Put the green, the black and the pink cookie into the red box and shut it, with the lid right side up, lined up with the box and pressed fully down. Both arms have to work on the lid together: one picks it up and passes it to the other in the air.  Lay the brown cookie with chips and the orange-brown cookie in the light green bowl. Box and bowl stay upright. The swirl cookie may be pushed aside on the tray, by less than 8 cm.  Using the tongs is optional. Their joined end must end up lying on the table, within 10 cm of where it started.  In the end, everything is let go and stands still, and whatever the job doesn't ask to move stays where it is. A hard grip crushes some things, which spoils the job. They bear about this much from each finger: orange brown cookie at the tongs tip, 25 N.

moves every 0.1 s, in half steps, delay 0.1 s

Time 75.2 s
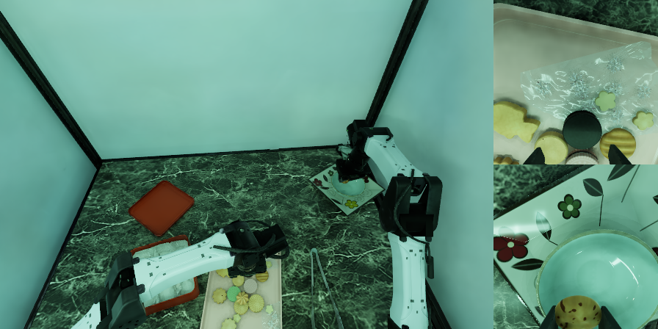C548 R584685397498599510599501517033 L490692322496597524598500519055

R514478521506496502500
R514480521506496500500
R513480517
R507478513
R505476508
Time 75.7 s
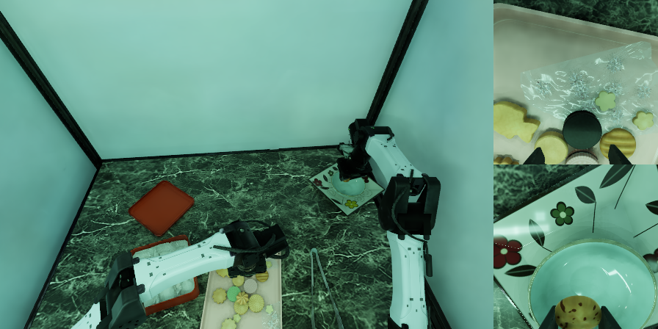C548 R586685399498599511599501517033 L490692322496597524598500519055

R506474506
R505474508 L496502502
R505474508
R503478508
R502486504
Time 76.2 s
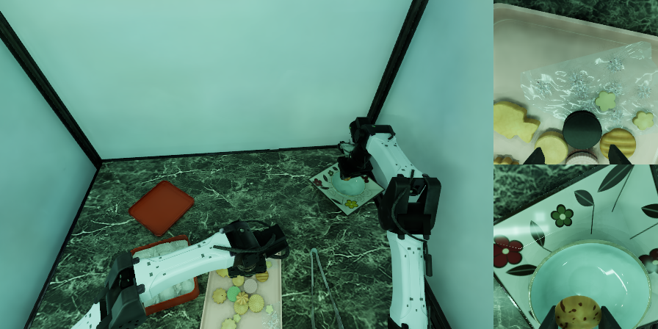C548 R587683400498599512598500518033 L490692322496597524598500519055

R500496500
hold
hold
hold
hold
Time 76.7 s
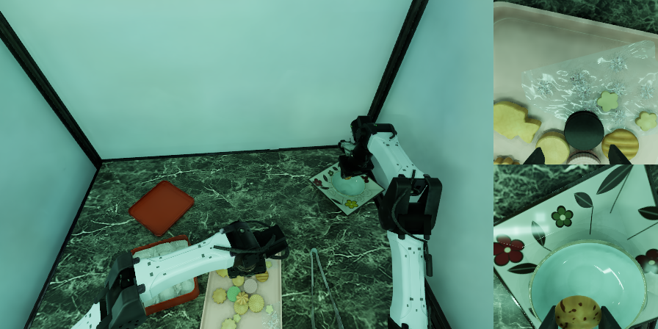C548 R587683400497599512598501519033 L490692322495597523598500519055

hold
R504506504 L502502504500500500493
R508516507 L503504508498500500493
R511536511 L505514514494502500495
R515556515 L511520519492504497500
R511554515 L509516517492504497500
R505562508 L505512508492506497500
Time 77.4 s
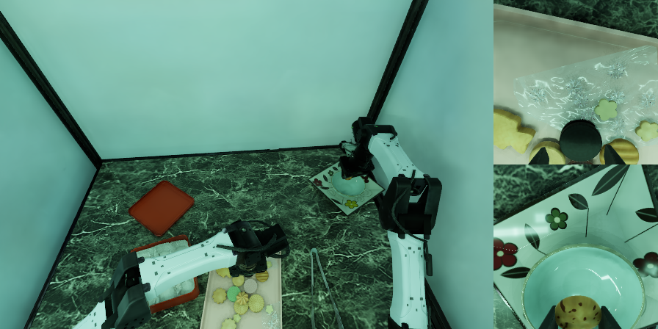C548 R588685401497599512598501518033 L490695324495597523598501520048

R502558504 L508506499492508495500
R500556504 L510504495490508495500
R500540506 L510504495492508495500
R499534510 L510510495492506495500
R499534508 L513512493492506495500
